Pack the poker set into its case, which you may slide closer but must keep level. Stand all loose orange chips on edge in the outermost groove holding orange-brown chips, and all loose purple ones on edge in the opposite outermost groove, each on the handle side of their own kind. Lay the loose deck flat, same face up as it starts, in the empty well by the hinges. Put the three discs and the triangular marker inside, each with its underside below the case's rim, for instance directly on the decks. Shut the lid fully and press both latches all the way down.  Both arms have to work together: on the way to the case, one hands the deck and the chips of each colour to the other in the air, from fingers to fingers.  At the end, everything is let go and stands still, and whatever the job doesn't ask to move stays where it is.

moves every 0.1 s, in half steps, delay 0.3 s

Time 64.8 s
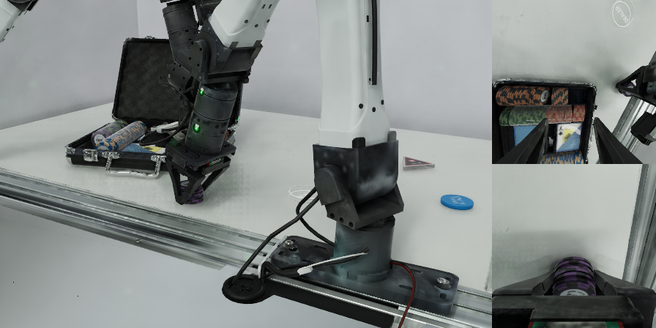C518 R478577440474595517442498418039 L478550485523595479487481403062

R521404507511526509490 L505474438437476485500
R533396502511534509490 L508476436436478487500
R542396498511538509490 L511478435436478487500
R545402493508540507490 L516482435434480486500
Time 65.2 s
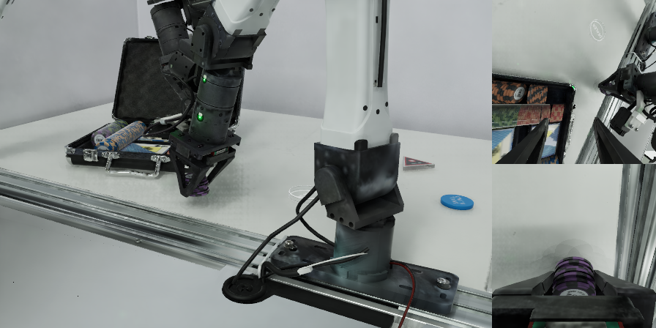C518 R481571438475596516441498420039 L476547478530586459497458409062

R550408489506542506490 L517486436433482488500
R542424491504536505490 L521486434433484488500
R531432497506530506490 L526486434433486485500
R515444506506520506490 L527488431433490485500
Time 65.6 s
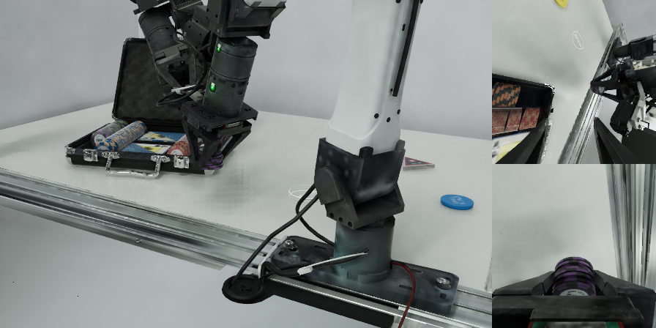C518 R487560436477595522429499429039 L475545470540572443504437423062

R502452513508514507490 L528488429433492485500
R494456519512510507490 L531486424434496483500
R491458520514508508490 L530490418434500483500
R490458522514506508490 L527496419437502485500
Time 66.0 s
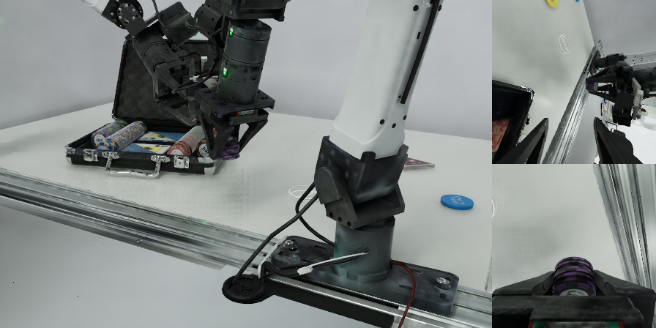C518 R493555432481596522422499438039 L477546464550553432509418443062

R490458522513506510490 L523510426441502487500
R491462520513504510490 L516520435445502492500
R492472514509502508490 L510518441451502493500
R496488507 L503510449458504493500
